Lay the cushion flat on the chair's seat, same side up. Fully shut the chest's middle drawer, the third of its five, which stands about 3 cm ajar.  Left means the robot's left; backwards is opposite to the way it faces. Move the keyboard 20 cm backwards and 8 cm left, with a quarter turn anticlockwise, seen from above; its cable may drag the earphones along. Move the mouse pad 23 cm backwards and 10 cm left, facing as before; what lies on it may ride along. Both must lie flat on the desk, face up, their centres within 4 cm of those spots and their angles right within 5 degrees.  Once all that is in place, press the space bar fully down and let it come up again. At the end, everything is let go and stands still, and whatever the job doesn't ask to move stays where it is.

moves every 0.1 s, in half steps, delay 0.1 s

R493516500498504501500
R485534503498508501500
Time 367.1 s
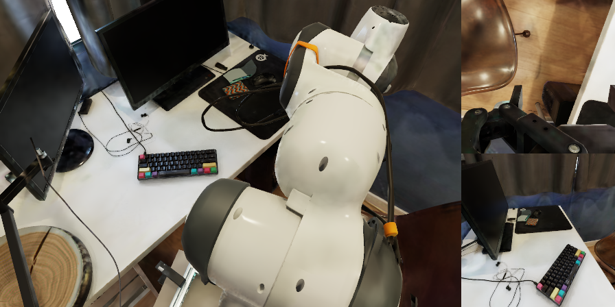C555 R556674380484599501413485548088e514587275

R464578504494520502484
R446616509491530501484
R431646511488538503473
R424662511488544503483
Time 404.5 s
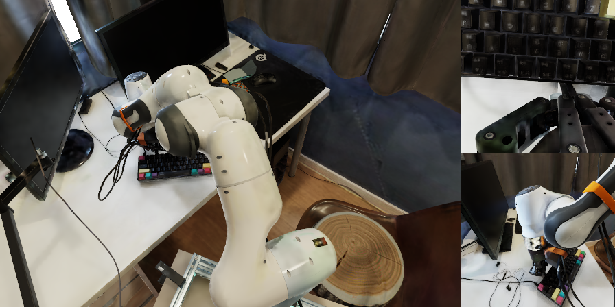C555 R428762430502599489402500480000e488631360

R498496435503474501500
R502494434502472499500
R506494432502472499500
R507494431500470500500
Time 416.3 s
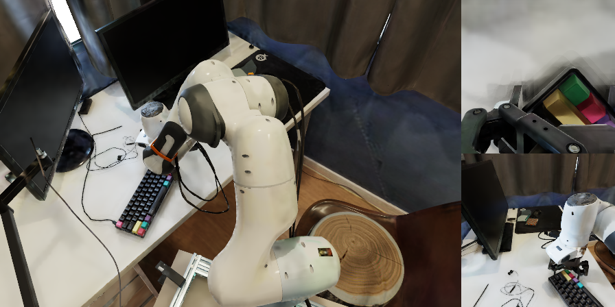C555 R443766416501600502548502412089e502619357

R472506490494488499500
R479504490496490501500
R483502489496492501500
R485502488496494501500
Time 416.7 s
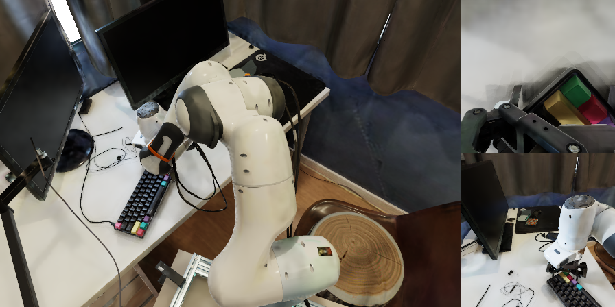C555 R442767416501600502550501414089e501620358

R485502488496494501500
R485502488496494501500
R488502489496494501500
R491502489
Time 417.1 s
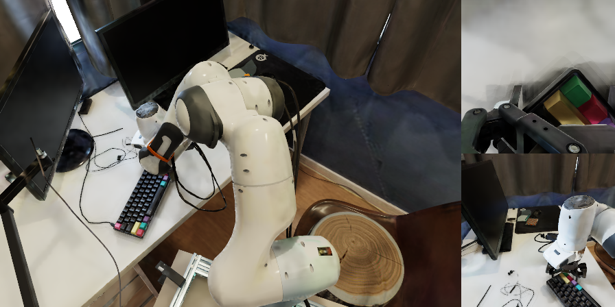C555 R440767415501600502552501415089e500620358

R496502491
R496502491
R499502491
R500502493
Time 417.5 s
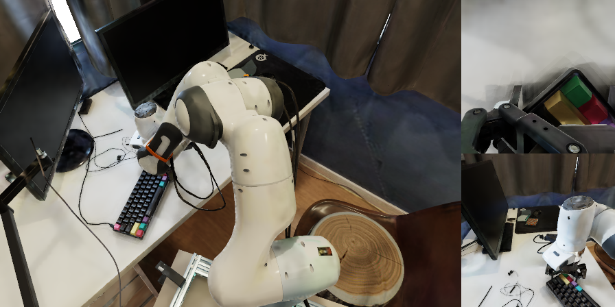C555 R439767415501600501553501415089e500620358

R503502493
R503502493
R503502493
R503502493
R503502493
R503502493
R504502495
R504502495
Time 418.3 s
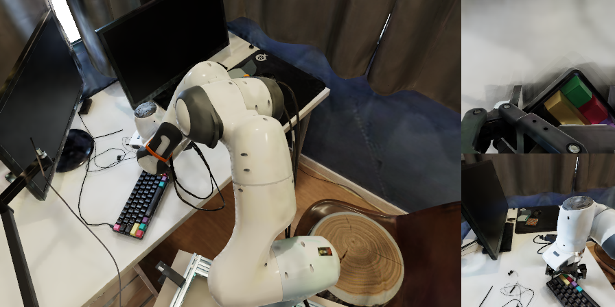C555 R439767415501600501553500415089e500621358

R502500496
R502500496
R503500498
R503500498
R503500498
R503500498
R503500498
R503500498
R496500498
R490498499
R481496500
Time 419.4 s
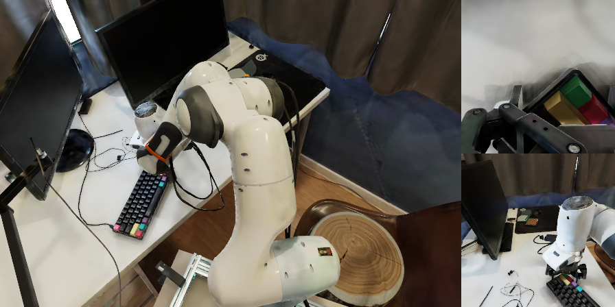C555 R439767414501600500553500415089e500621358

R473496503500498500500
R468496506500494500500
R463496510502492499500
R460498512503490501500
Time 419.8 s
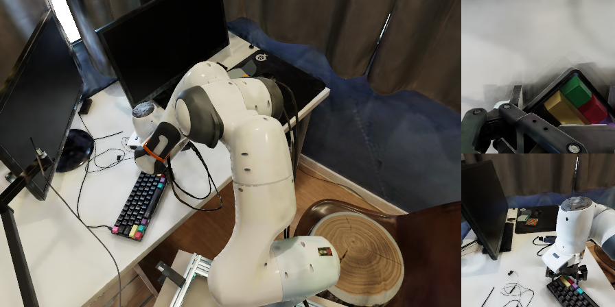C555 R437767413501600499555498416089e500621358

R457498514503490501500
R457498514503488501500
R456498517504488499500
R456498517504488499500
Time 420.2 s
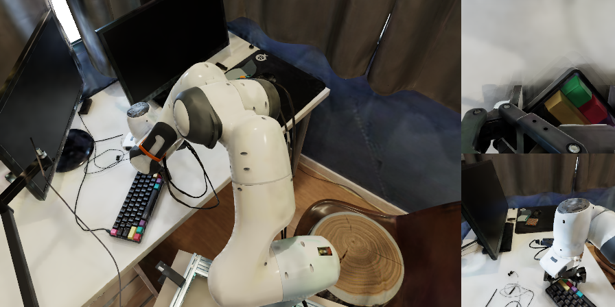C555 R433767412501600498559498420089e499622359

R456498517506488501500
R456498517506488501500
R456498517506488501500
R457498518506488501500
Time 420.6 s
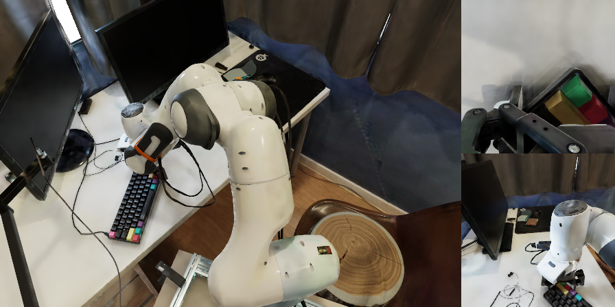C555 R428767412501600498564498424089e497624359

R456498517507488500500
R456498517506488498500
R456498517506488498500
R457498518506488498500
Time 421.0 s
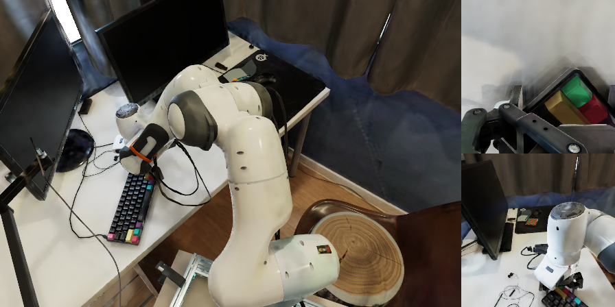C555 R424767411501600497568498427089e495625359

R459498517507488500500
R462498518507488500500
R460498516507488500500
R459498517507488500500
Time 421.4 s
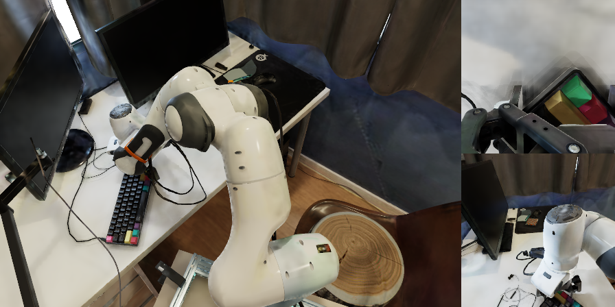C555 R420767410500600497572498431089e493627360

R458498516507486500500
R462498518509488499500
R466500517509490499500
R472498519509492499500
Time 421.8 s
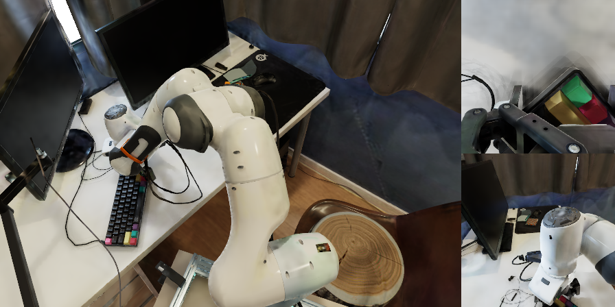C555 R417767410500600497575498434089e492628360

R480498520509494499500
R484498523509496499500
R485498521509498499500
R485498521507498500500
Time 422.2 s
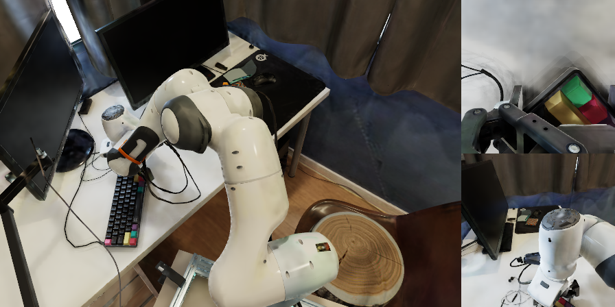C555 R415767410500600497576498435089e491628360

R485498521507498500500
R488498522506498498500
R491498520
R497498517
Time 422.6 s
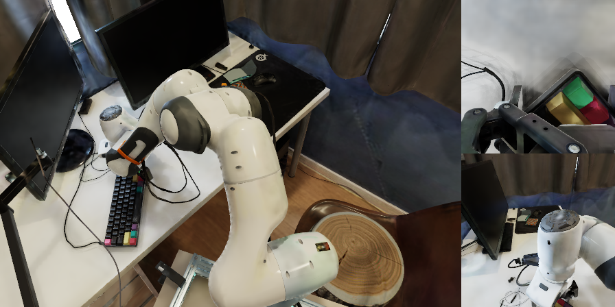C555 R414767411501600499578499437089e491629360

R500498512
R505498508
R506498506
R507498503
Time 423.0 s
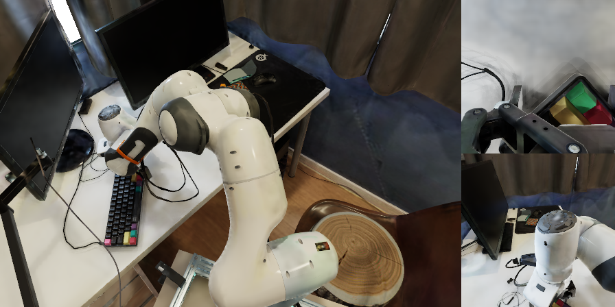C555 R413767412501600500577499437089e490630360

R506498501
R506498498
R506498498
R506498498
R506498498
R506498498
R506498498
R506498498
R510484501
R511470502
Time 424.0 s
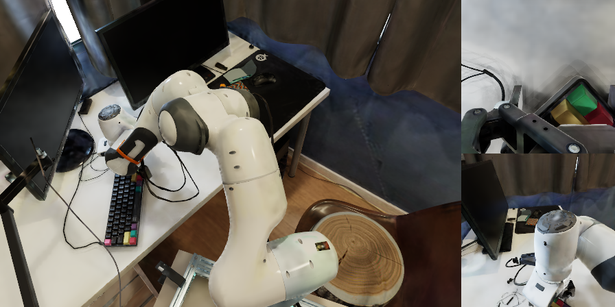C555 R413767413501600500577499436089e490629360

R521432510500502500500
R529396515
R559386536498520501495
R585390550497536502495
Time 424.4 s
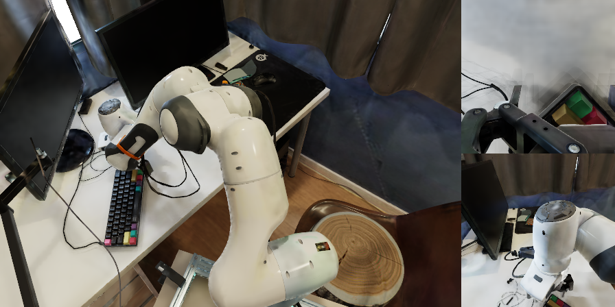C555 R418756420502600503573501432086e494624358

R611422568495556503488
R626452580493570504492
R629476588493578504486
R626488590493582504493
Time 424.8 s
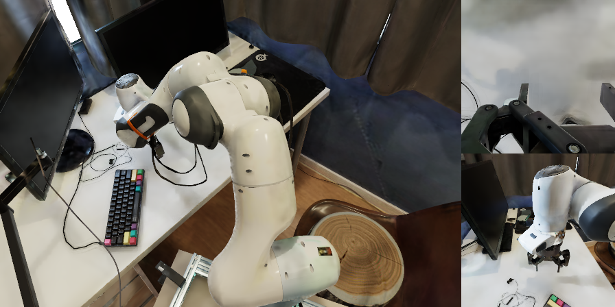C555 R436749433503600503550501413074e501619357

R617490596494584506488
R609486601494584506493
R605488606495584508488
R603492610495584508493
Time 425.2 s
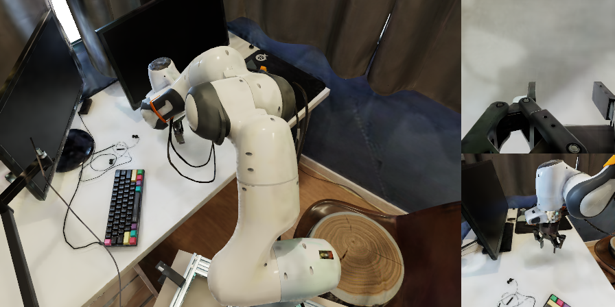C555 R460747451504600503503503400057e507621360

R602500613494584509488
R600504614495584510493
R599508619495584510488
R600510621495584510493
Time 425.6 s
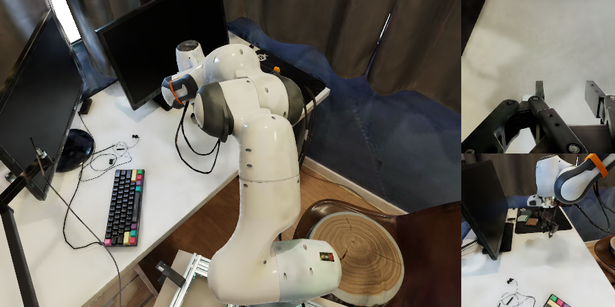C555 R478745465504600502465504406046e510626363

R591524615495576510490
R583538608498568511495
R555564584498546511500
R533582562498528511500
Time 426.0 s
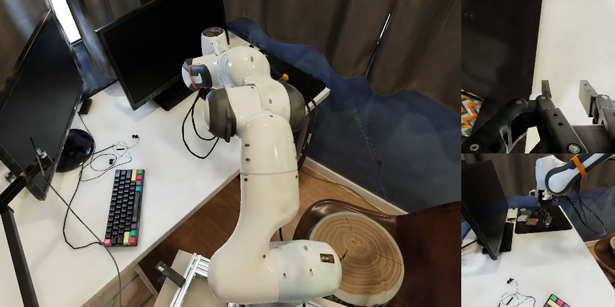C555 R496748481505600502434504425036e513638370

R509578539495514510500
R498562525495506510500
R490538518497504509500
R489518512497502509500
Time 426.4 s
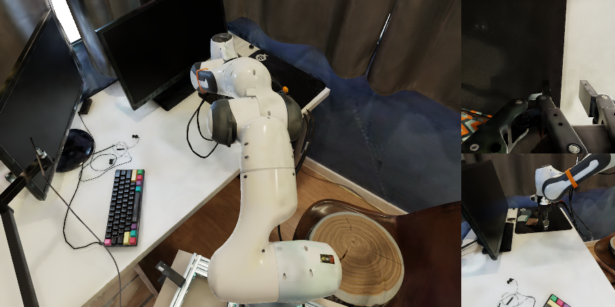C555 R498757484504600501431504428036e514647373

R488508508497502509500
R488504503497502509500
R486506500497502509500
R486508497495502510500
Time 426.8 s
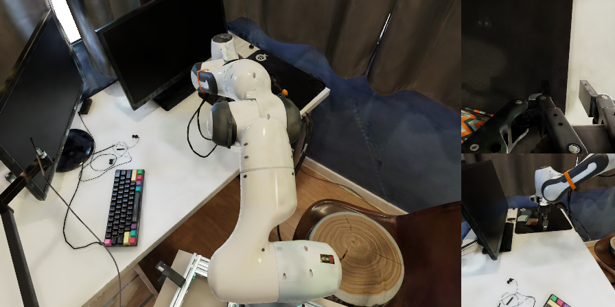C555 R498757485503600501430503428036e514650373

R487508499495500508500
R491506501497498507500
R494504502499498506500
hold
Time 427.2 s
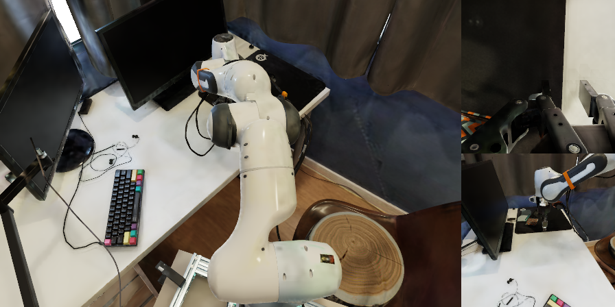C555 R496758485501600500430501429036e514651373

hold
hold
hold
hold
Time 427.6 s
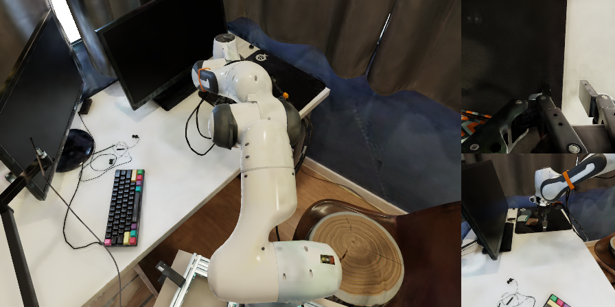C555 R497758485500600500430500429036e514652374

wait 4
R502510499
R503522501
R503532501
R504540502
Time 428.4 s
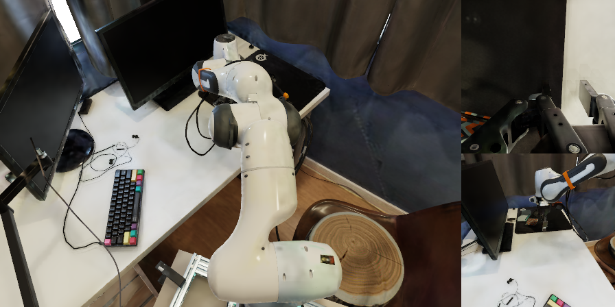C555 R496759484500600499430499428036e514653374

R503536508
R503532512
R503522515
R503512515
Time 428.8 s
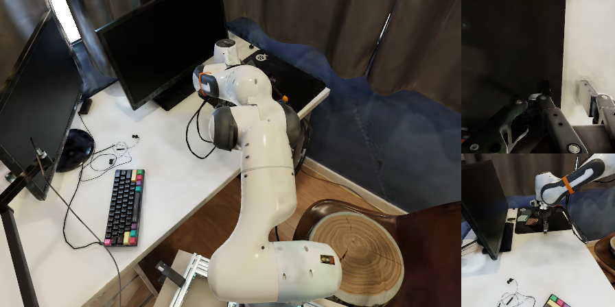C555 R497763483500600497430498429036e514655374

R502512513504498499465
R502512513504498499465
R500512512504500499468
R501514509504500499477
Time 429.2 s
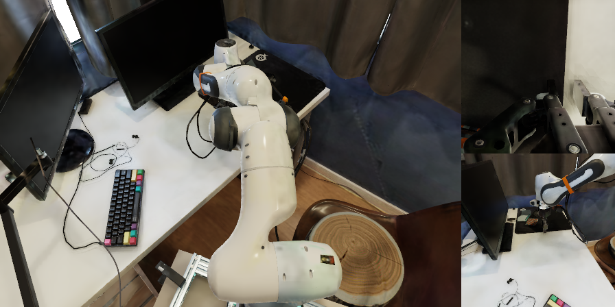C555 R497763484500600498430498428015e514656374

R500514507503500498486
R499514506503500498491
R499512506503500498491
R499512506503500498491
R499512506
R499512506
R499512506
R499512506
R499504506
R499498506
R499490506
R499484506
R499484506
R499484506
R499484506
R499484506
R499484506
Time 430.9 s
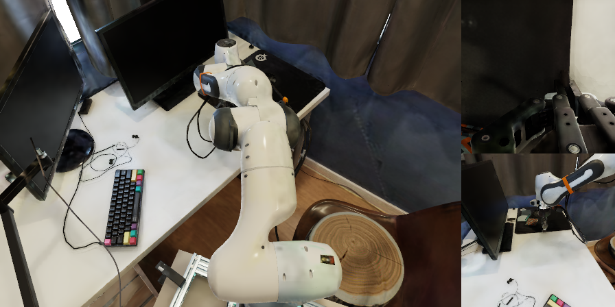C555 R497763485499600499430499428009e514656374

R499486503
R501486502
R502488499
R505492497
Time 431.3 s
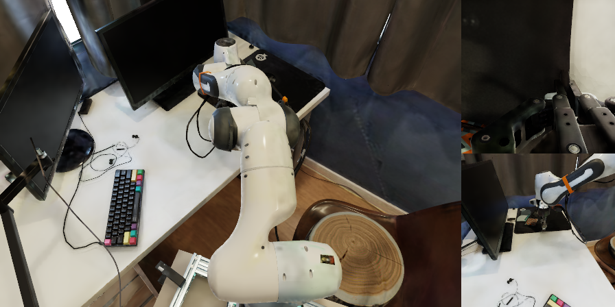C555 R496761486499600500430500428009e514655374

R506498494
R506502494
R506504494
R506504494
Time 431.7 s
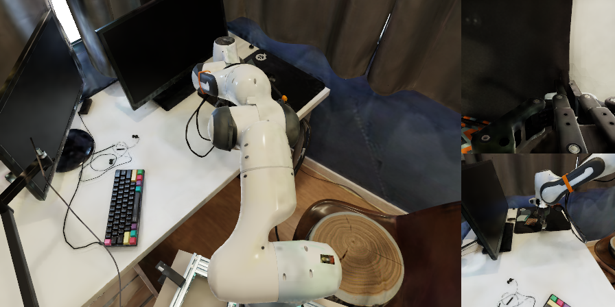C555 R496761486500600501430500428009e514655374

R506504494
R506502494
R504502495
R504500495
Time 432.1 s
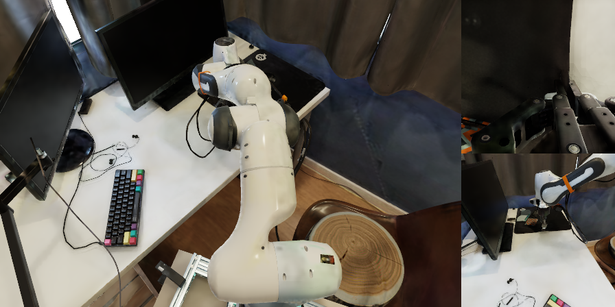C555 R496761486500600500431500428009e514654374

R502500496
hold
hold
hold
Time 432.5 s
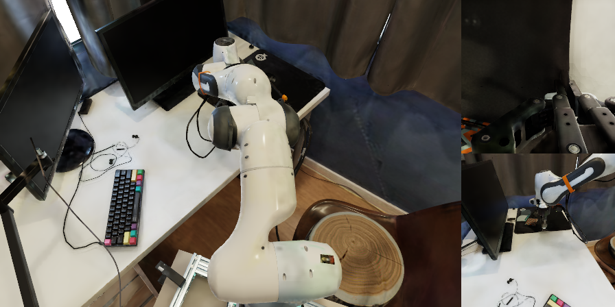C555 R497761485501600500430501428009e514653374

R496500486
R490500473
R476500451
R462498431
R437496414
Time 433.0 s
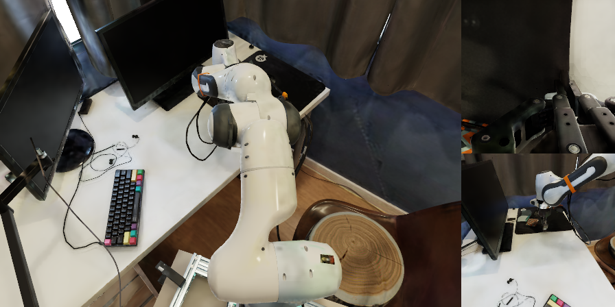C555 R496762481501600500430501429009e513649373

R417494402
R401490395
R393490395
R392490396
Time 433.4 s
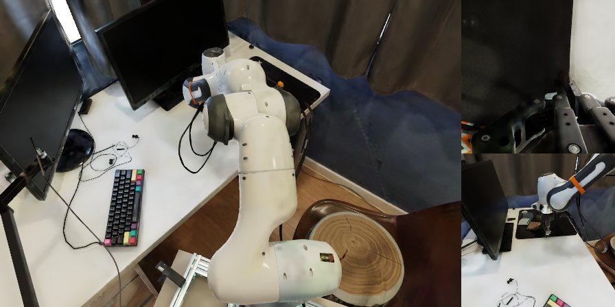C555 R484762468502600499429501430009e510638369

R394490400
R397492405
R397492407
R399494415501496504491
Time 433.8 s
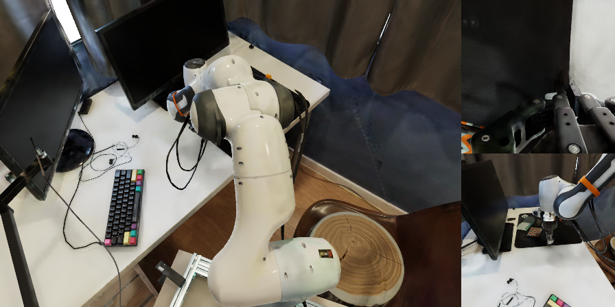C555 R471762454502600499429501429009e505630365

R403496420501496504491
R413498433502496503491
R422498446503496505491
R437496462503496505491
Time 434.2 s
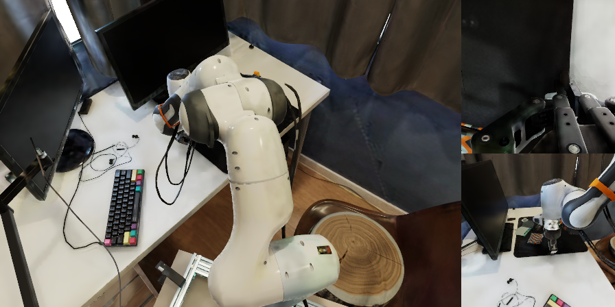C555 R460763442502600498429500429009e501625361

R449494476503496505491
R462494489
R468496499
R472496504
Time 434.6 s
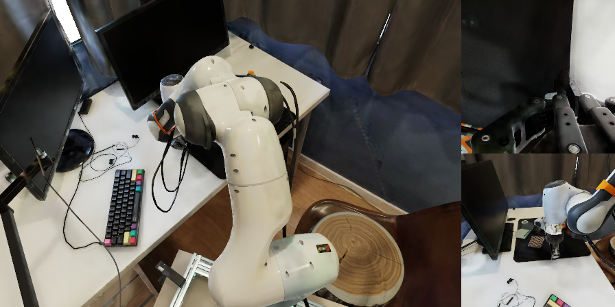C555 R457763439502600499430501429009e500623360

R473496506
R473496506
R473496506
R473496506
R477496508
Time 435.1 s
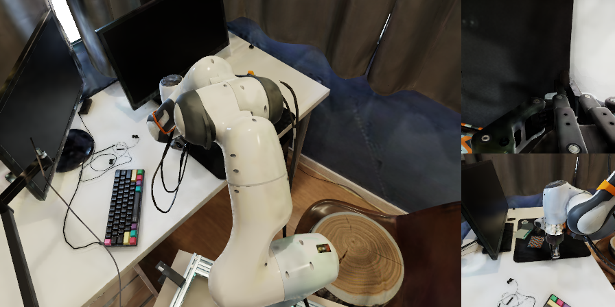C555 R456763439501600499430500429009e500623360

R484496508
R492498510
R498500511
R499500510
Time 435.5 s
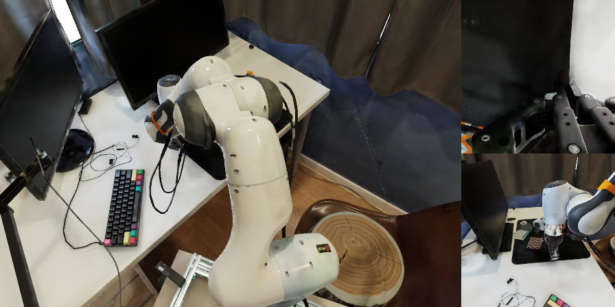C555 R454762438500600500430500428009e499623359

R499500510
R501500509
R503502508
R503504505
